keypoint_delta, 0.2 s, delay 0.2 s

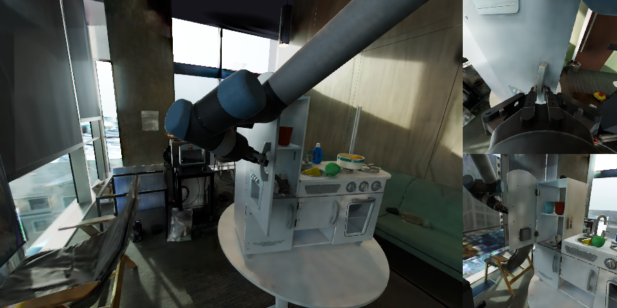R 95 145 519, 69 45 57, 63 0 -77, 15. Camera 754, 1 23 97, 100 -3 0

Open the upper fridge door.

R496499499509500488490500511
